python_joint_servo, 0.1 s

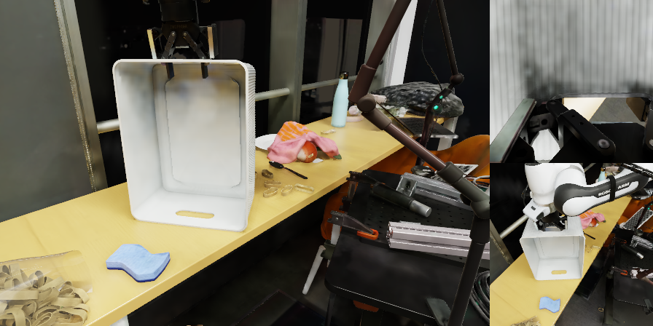R joints 28 34 -12 -70 -1 103 -88, 684 212 341, 1 -14 -99, -96 -28 3, 76. Camera 231 794 430, 44 -82 -38, -88 -47 0
arm.servo_j([0.497, 0.592, -0.214, -1.229, -0.022, 1.790, -1.531])
arm.gripper.move(0.076)

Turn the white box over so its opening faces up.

arm.servo_j([0.356, 0.549, -0.132, -1.307, 0.232, 1.841, -1.686])
